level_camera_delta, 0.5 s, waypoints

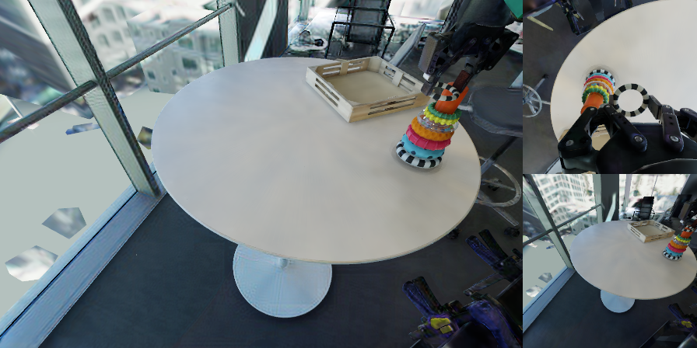R 339 229 437, 0 100 2, -99 1 -14, 60. Camera 443, 0 73 69, 100 -1 0

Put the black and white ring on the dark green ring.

R556489540497499499460
